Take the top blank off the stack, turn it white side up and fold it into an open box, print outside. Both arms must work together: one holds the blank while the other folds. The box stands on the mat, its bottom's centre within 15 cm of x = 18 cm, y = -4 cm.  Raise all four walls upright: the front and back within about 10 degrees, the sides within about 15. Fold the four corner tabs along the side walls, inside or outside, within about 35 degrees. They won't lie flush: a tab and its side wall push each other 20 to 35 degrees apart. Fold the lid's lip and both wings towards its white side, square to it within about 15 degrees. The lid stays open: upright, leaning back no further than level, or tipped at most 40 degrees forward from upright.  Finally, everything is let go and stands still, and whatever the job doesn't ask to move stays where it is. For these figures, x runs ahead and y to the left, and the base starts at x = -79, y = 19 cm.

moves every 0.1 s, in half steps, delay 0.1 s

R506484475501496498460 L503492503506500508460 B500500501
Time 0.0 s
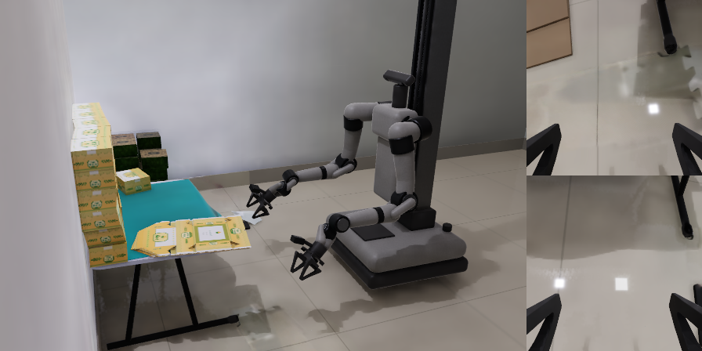C520 R488738767425566492471478593089e603685790 L531739629434566464472523593089e640686675

R512474453500492494460 L506484506511498518460
R513462437497488495460 L510482509516498522460
R511462443499490496474 L513486512517500520467
R516466442500490494490 L509484513516500522483
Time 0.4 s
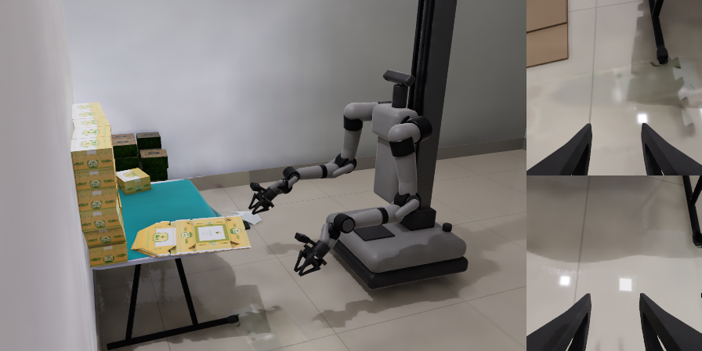C520 R490731754428568486462479590031e602685789 L533736631426560470469508595024e645688678

R516466442500490494500 L510482509514498521494
R511462443498490493500e492500479 L512484510514498521500
R512460439498490493500e489498476 L509480513516500522500
R513462437497490495500 L507482512516500522500
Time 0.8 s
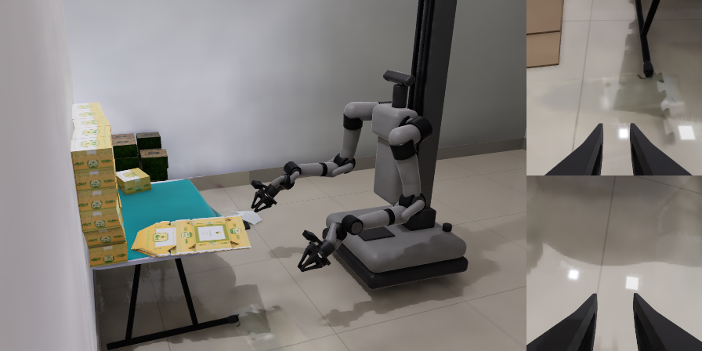C520 R493723742432571480454481587029e599684787 L535733632418552475468494594021e650690681

R513464437497490495500 L507480511516498522500
R512464439498490493500 L509480511516498522500
R513462437498488493500 L509480511516498522500
R513458437497488495500 L509480511516498522500
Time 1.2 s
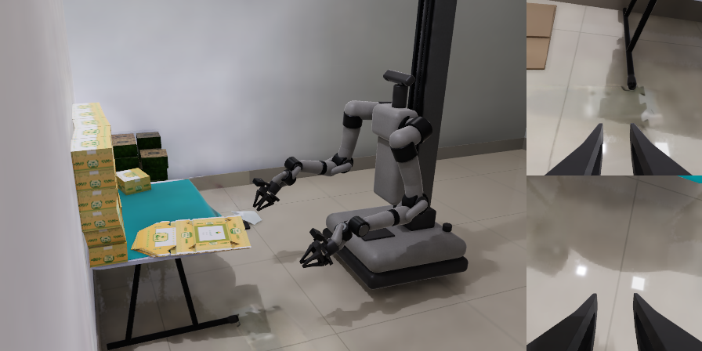C520 R495717732436573475448483584029e596682783 L537730634412544479468481593021e654692685

R512460439500490494500 L509478511516498522500
R513462437498490493500 L509478511516498522500
R512460435498490493500 L510478509516496522500
R514466440498490493500 L511478512516496522500
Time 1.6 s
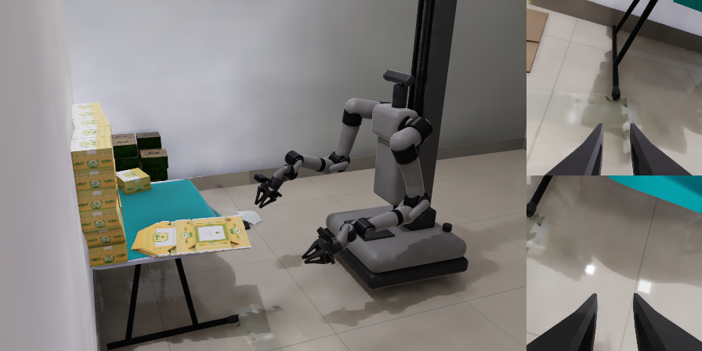C520 R497709719440574470441485580029e591679779 L539727636407533482471466590021e657693689

R517468436498488493500 L511478512516496522500
R515468438498488493500 L514476510517496520500
R515466438500488492500 L513476512519496520500
R515464438500490492500 L513476512519496520500
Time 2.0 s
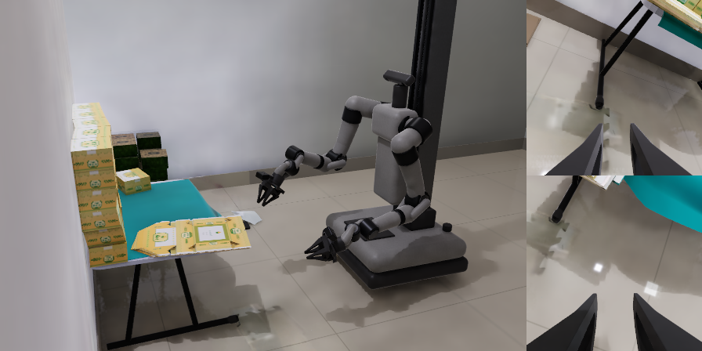C520 R500701705447577464434488574029e586674772 L541722640404521484475450583021e659694696

R513462435498490493500 L513478512518494518500
R515464436498488493500 L515476511518494518500
R517466438498488491500 L515474513519494518500
R515466438498490491500 L517476512519494518500
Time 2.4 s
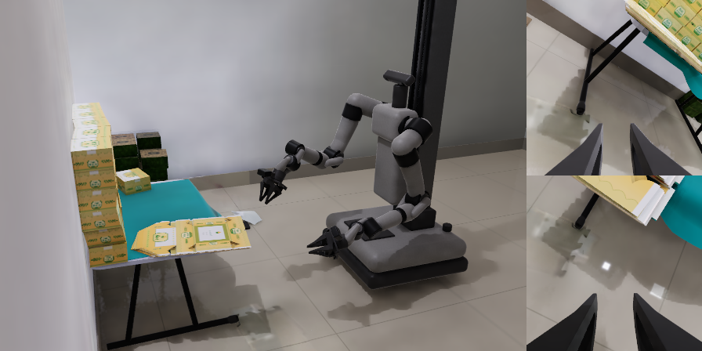C520 R503693693453578460428492569029e581668765 L544718643402512483479437575021e661694702

R515464436498490493500 L517476513520494517500
R518464434500488494500 L517476513520492517500
R517464436500488492500e474450467 L517476513521492515500
R510478461500492494500e481466482 L512488510512496508500e506498521
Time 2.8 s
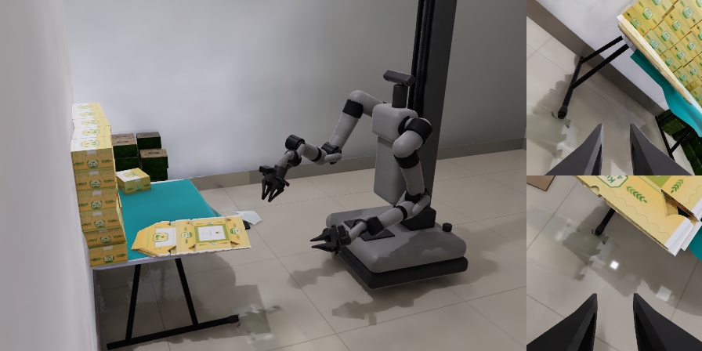C520 R506687682460580456422496563029e578662759 L547714645402505479482427566021e662694707

R505474462501494498500 L512486510514496508500
R503488478e494482486 L508488509510496507500e513498506
R511482464499494496500 L511486512512494508500
R513470452500490494500 L514482515516494509500
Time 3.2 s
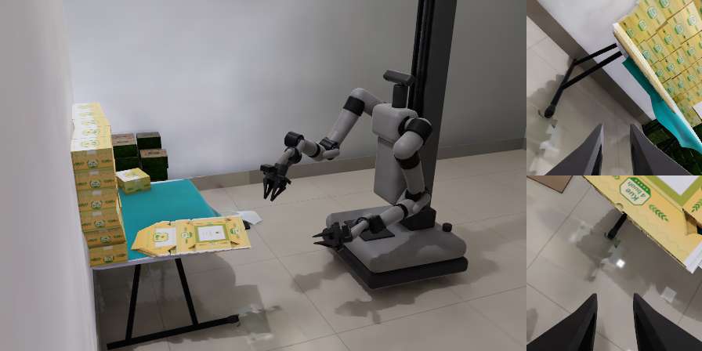C520 R507684676462581455420496560029e575655755 L548712647403502478485421559021e664694710

R510476461499492496500e491466476 L512486510513496506500e515498513
R512470453497492497500 L510486514515494507500
R507486471e495476484 L508490509510496503500e516498503
R510480461499494496500 L514486510513494506500
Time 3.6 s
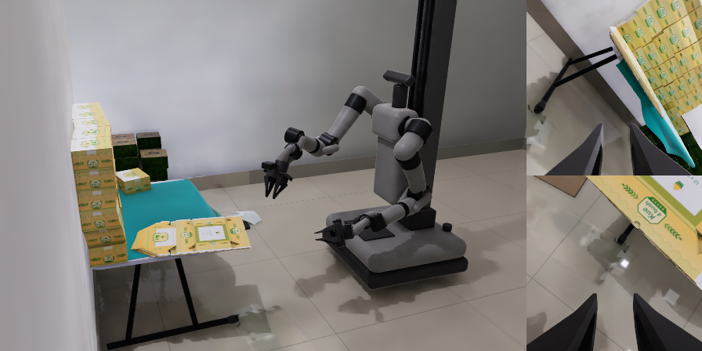C520 R509679668468582452417499556029e573649751 L550709650403500475487415551021e667693713

R503484476e495472484 L510490503509496505500e518498497
R502488486 L516482517519494508500
Re500498500 L513486512513494504500e520496504
L518480522521492506500
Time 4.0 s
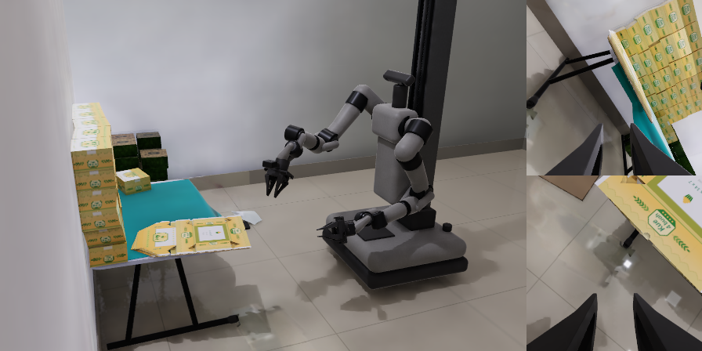C520 R510676665469582452416499554029e573645749 L553706653404499471489409540021e671692715

R500504500e499500502 L514488510513494504500e519496506
R500504500 L521480521521494506500
R499506502e499500502 L516488509514494502500e520494502
R499504502 L521480521522492504500
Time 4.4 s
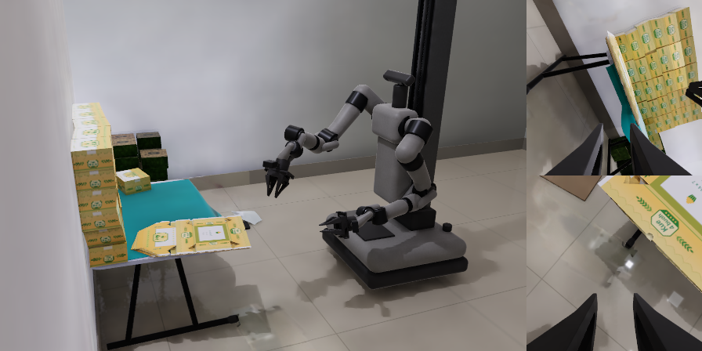C520 R510676664469581451416500554029e573645749 L556703656405499467490405530021e674691717

R498504501 L514488510513494504500
Re497496503 L506492508507498504500e517496491
L513490504511494503500e520496496
Re497496503 L507488511510496503500e520496489
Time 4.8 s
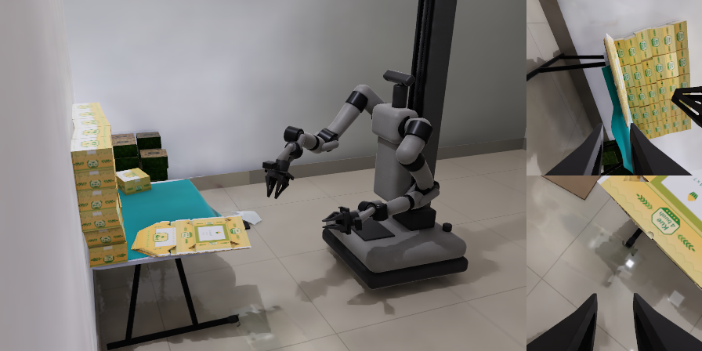C520 R510677664469582452416500554029e572645749 L558702658406501465491403521021e677690719

L512484516515496505500
L517486513518494503500
L514488510512496502500
L510492507510496503500e516494495
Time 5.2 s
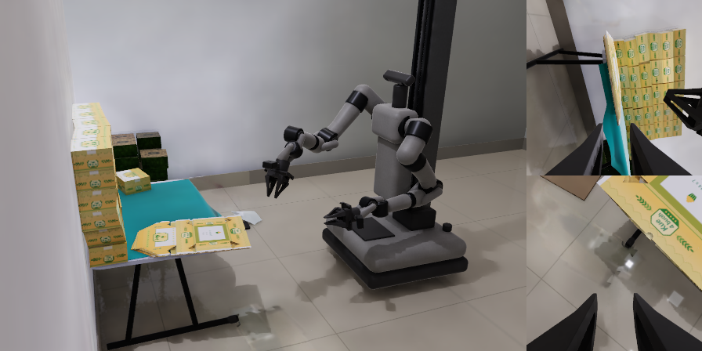C520 R510677664469582451416500554029e572644749 L560699662407502463493401512021e681689719

L511490505511494503500e517496491
L509488513511496503500
L510492509510496501500
Re493490508 L510492507510496501500
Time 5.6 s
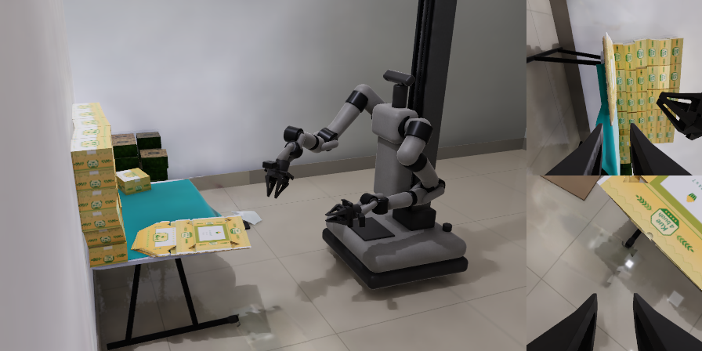C520 R510677664469582451416500554029e572644749 L562697663408503460495400504021e684688719

Re493490508 L510490507511496503500e519496485
R497498503 L509490505510496503500e522496477
L505494506
R505500497 L499496502
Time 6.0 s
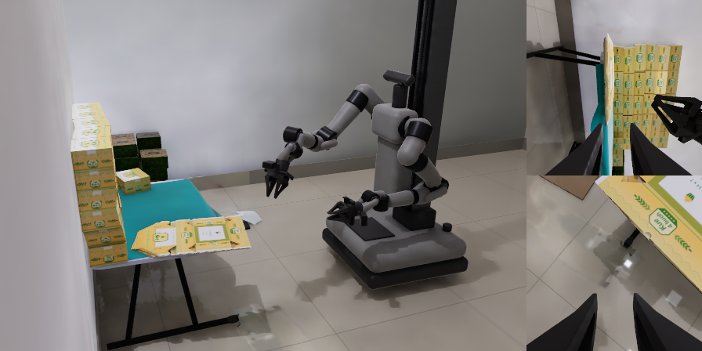C520 R509677665468582452416499554029e571643750 L563696664409504458496400499021e686687718

R504500499
hold
hold
B504498501
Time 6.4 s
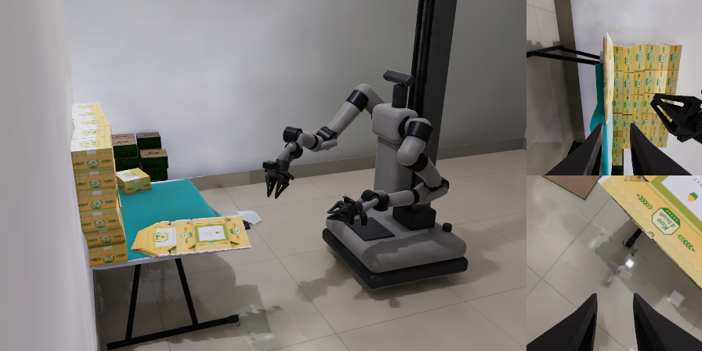C520 R510677665469582452416500554029e571643750 L563696664409504458496400499021e685687718

B509497501
B514495502
B517494502
B518493502
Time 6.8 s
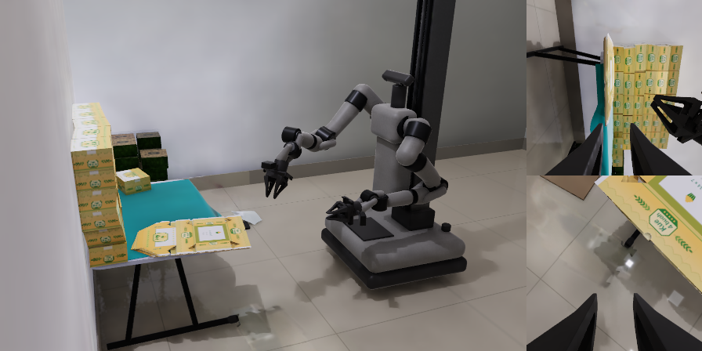C520 R508677664469582452416500554029e569643750 L561696664409504458496400499021e683687718

B518493502
B518493502
B518492503
B518492503
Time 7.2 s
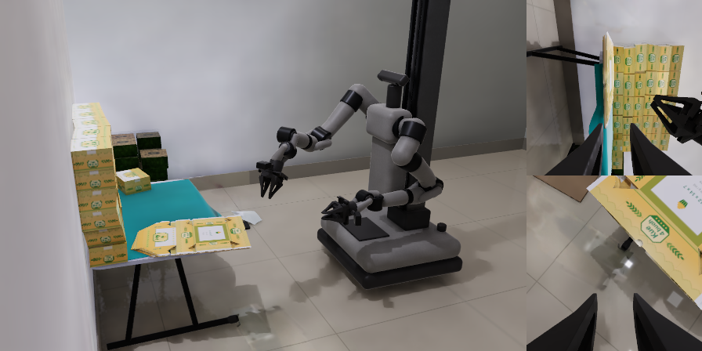C520 R503677664469582451416500554029e564643750 L557696664410504458496400499021e679687718

B518492503
B518493502
B518493502
B517493502
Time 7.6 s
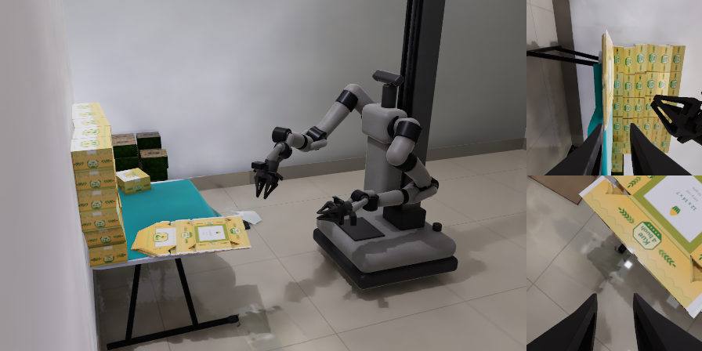C520 R498677663470582451415500553029e558643750 L552696664410504457496400499021e673687719

B517493502
B517493502
B518493503
B518493503
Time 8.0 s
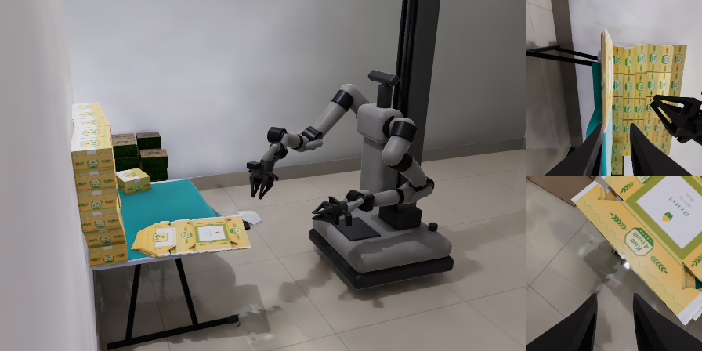C520 R494677663470582451415500553029e554643750 L547696664410504457496400499021e669687719

B518492503
B518492502
B518492502
B518493502
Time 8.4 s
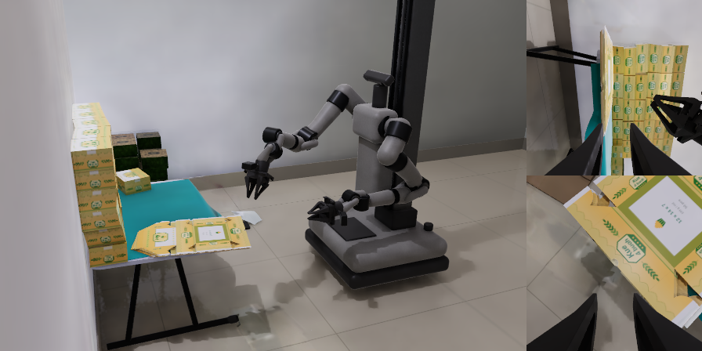C520 R489677663470582451415500552029e549643749 L543696663410504456496400499021e664687720

B518493502
B518493502
B518493503
B518493503
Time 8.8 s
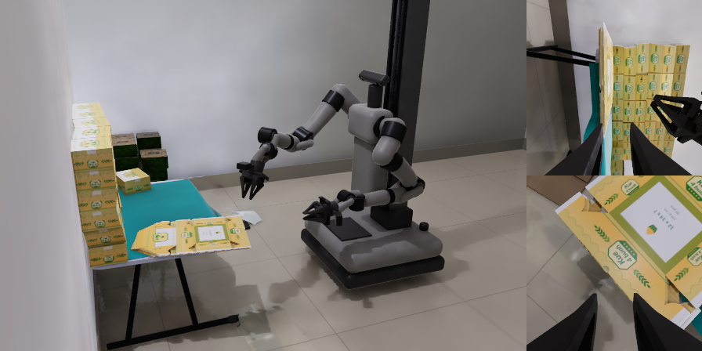C520 R485677662470582451414500552029e544643749 L538696663410504456496400498021e659687720

B518493503
B517493502
B517492502
B517492502
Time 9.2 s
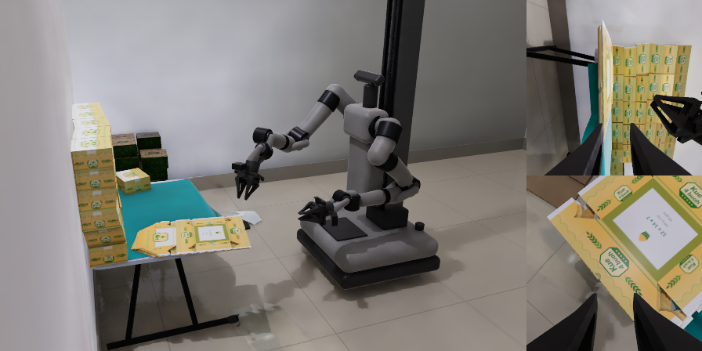C520 R481677662470582451414500551029e540643749 L534696663411504455496400498021e655687720

B518492502
B518493502
B518493502
B518493503
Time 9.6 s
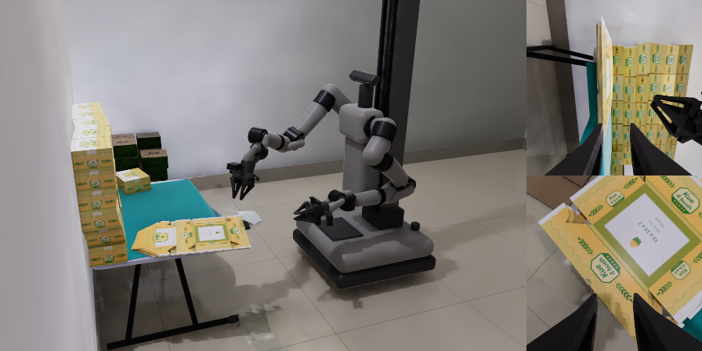C520 R476677661471582451414500551029e534643749 L529696663411504455496400498021e650687721

B518493503
B518493502
B518493502
B518493502
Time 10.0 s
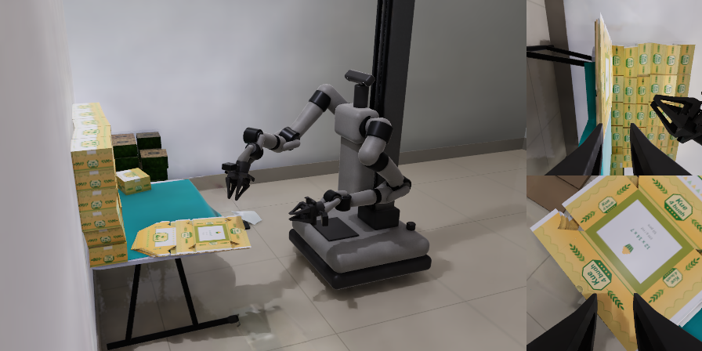C520 R472677661471582450414500551029e530643749 L525696662411504454496400498021e646687721

B518492503
B518492503
B517492502
B517493502
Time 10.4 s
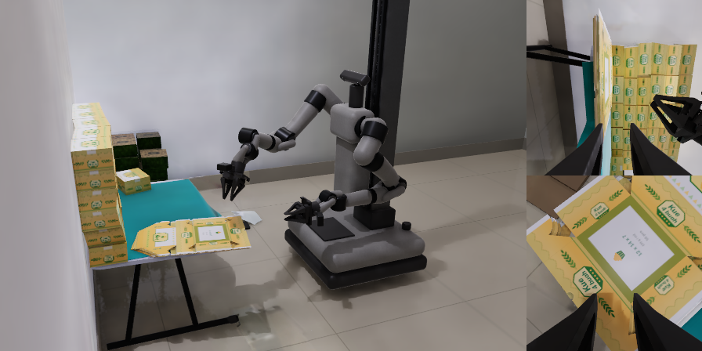C520 R467677660471582450413500550029e524643748 L520696662411504454496400498021e640687721

B517493503
B518493502
B518493502
B518493502
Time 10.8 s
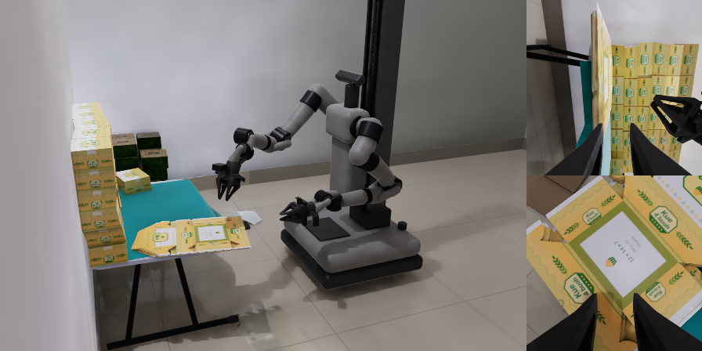C520 R462677660471582450413500550029e520643748 L516696662412504454496400498021e636687722

B518493503
B518492503
B518492502
B518492502
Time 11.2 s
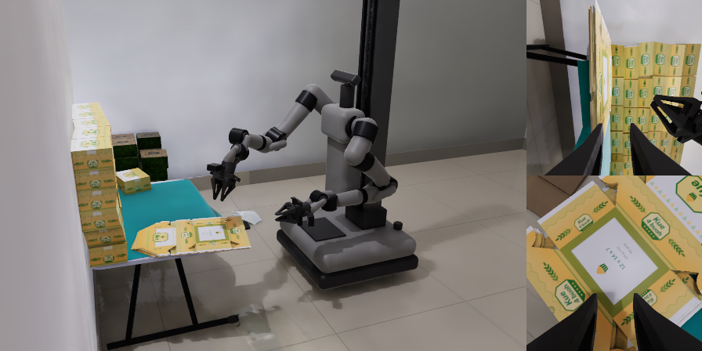C520 R459677659472582450413500549029e515643748 L512696661412504453496400498021e631687722

B518493502
B518493502
B517493503
B517493503
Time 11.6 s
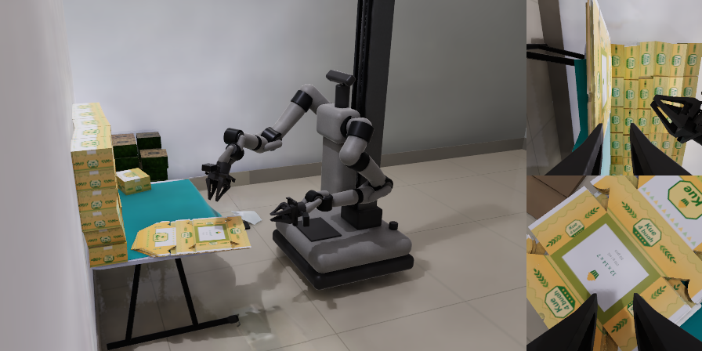C520 R454677658472582450413500549029e510643747 L507696661412504453496400498021e626687722

B517493502
B518493502
B518493502
B518492503
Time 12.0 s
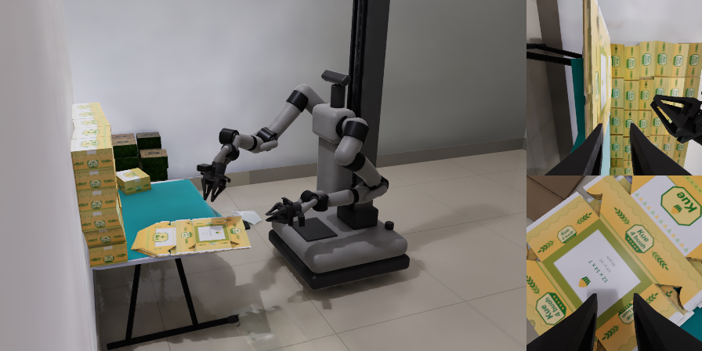C520 R450677658472582450413500549029e506643747 L503696661412504452496400498021e622687722

B518492503
B513494502
B508496501
hold
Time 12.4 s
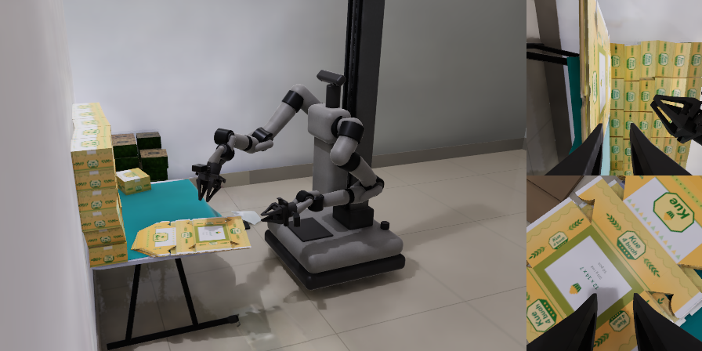C520 R446677657472582450412500548029e502643747 L499696661412504452496400498021e618687722

hold
hold
hold
R501528487 L504512491502500488518
R499556476 L506522483504502478518
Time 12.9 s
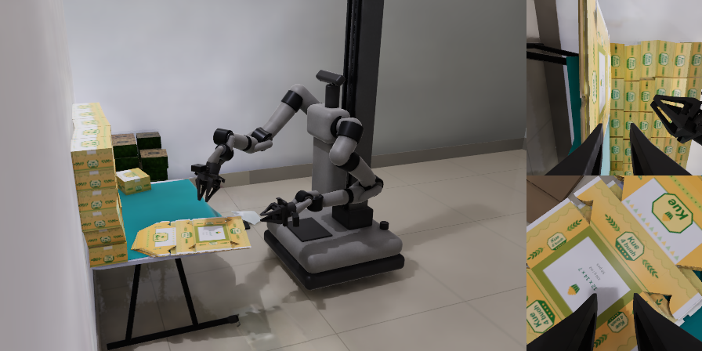C520 R445677657472581449412499548029e502643746 L500697660413508452493400497028e618687721

R502560477 L505516481502502479511
R507558475 L502512484501504481500e506500451
R506554468 L503516480502504477500e505502448
R507552471 L503514480502504479500
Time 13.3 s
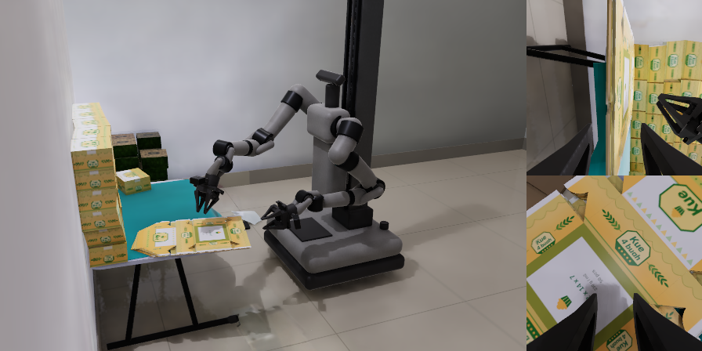C520 R444691653471582450413499549029e503642743 L501703657414523454477403495038e618687716

R507542475 L499502491500502489500
R508528479 L499496497
R508522479
R506522483
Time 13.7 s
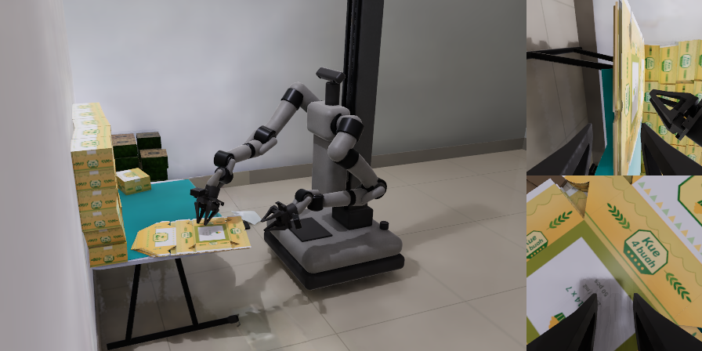C520 R445698649471582450413499549029e505639738 L501702655415526455473404495038e619686711

R504518489 Le507494475
R505512491 Le511492470
R504506491
R505510493
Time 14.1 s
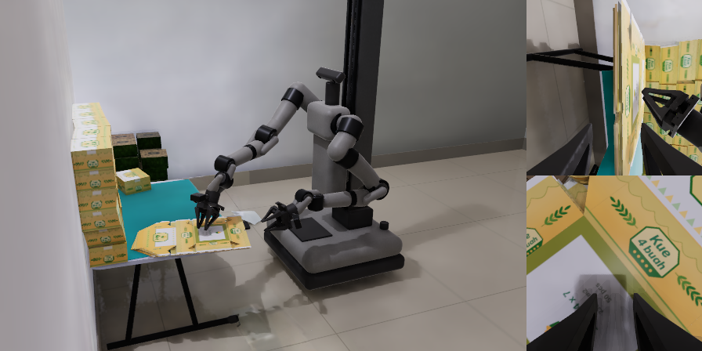C520 R445702649471582450413499549029e506637736 L501702655415526454473404496038e620685708

R506514496
R504514495
R504508495
R506504496
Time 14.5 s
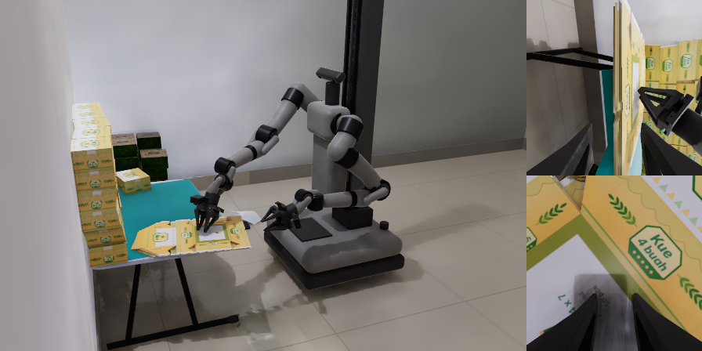C520 R444704649471582450413498549029e507637735 L501702655415526455473404496038e621685705

R507500494
R506502496
R506502496 Le499496502
R506500496 Le498498506
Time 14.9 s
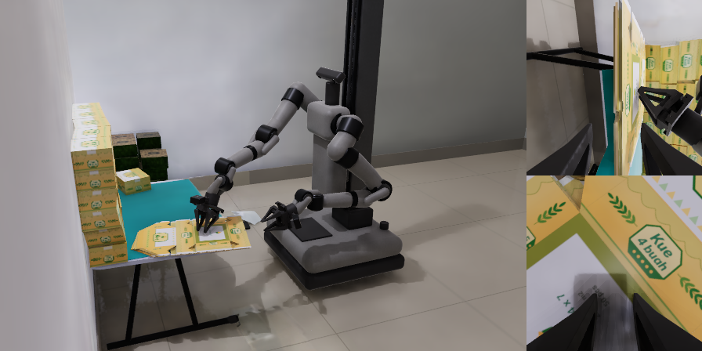C520 R444704648471582450413499549029e507637735 L501702655415526455473404496038e621684703

R506502496 Le498498506
R505500498 Le498498506
R504500500 Le499498508
Le498498510
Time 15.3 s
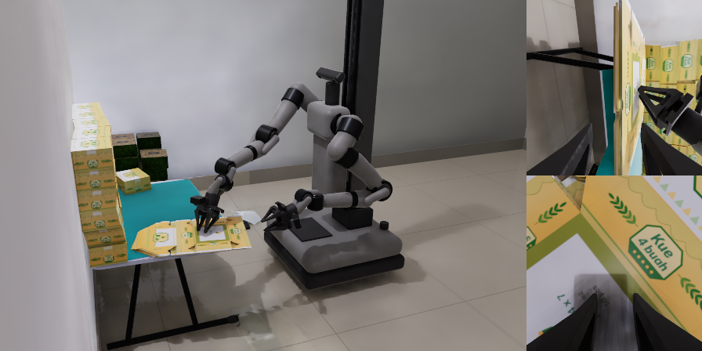C520 R445704648472581449412499548029e507637735 L501702655415526455473404495038e622684703

Le498498510
Le498498510
Le498498510
Le498498510
R497502501
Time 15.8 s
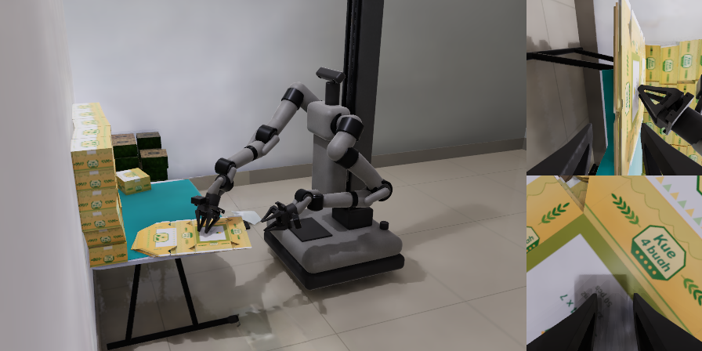C520 R445704647472581449412500548029e507637735 L501702655415526454473404495038e622684703

R497504501
hold
hold
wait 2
R516502504
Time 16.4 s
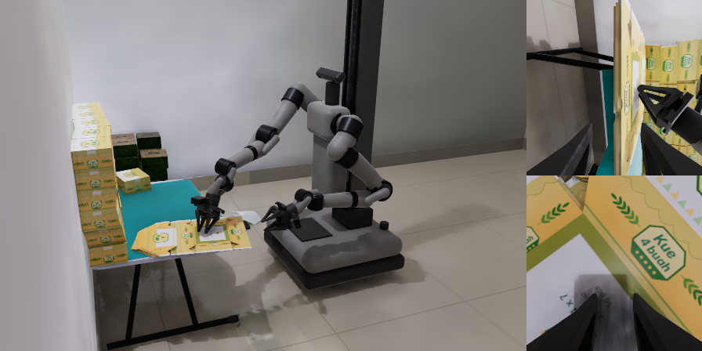C520 R445704647472581449412499548029e507638736 L501702655415526454473404495038e622684702

R532502506
R534504511
R522504515
R519504512
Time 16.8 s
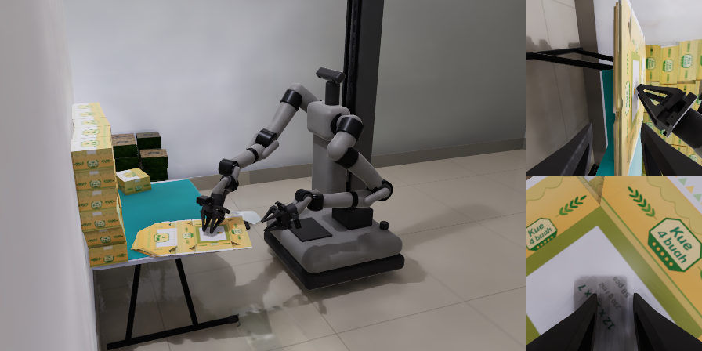C520 R451704648472581448412500548029e507644740 L501702655415526454473404495038e622684702

R514504508
R514504508
R517502506
R519504507
